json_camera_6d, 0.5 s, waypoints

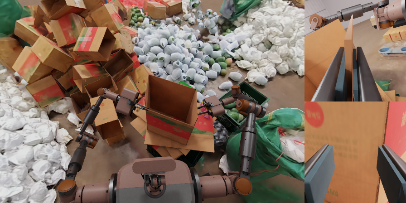R 309 65 1188, -95 30 -9, -30 -78 55, 36. L -36 40 977, 91 33 -24, -35 93 -7, 3. Camera 1940, -1 -57 -83
{"right": {"position": [0.309, 0.065, 1.188], "rotation": [-0.102, -0.552, -0.828, -0.299, -0.777, 0.554], "gripper": 0.036}, "left": {"position": [-0.036, 0.040, 0.977], "rotation": [-0.204, -0.146, -0.968, -0.353, 0.933, -0.067], "gripper": 0.003}}

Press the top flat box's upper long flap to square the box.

{"right": {"position": [0.302, 0.017, 1.105], "rotation": [-0.357, -0.539, -0.763, -0.009, -0.815, 0.580], "gripper": 0.035}, "left": {"position": [-0.036, 0.039, 0.977], "rotation": [-0.204, -0.146, -0.968, -0.353, 0.933, -0.066], "gripper": 0.000}}
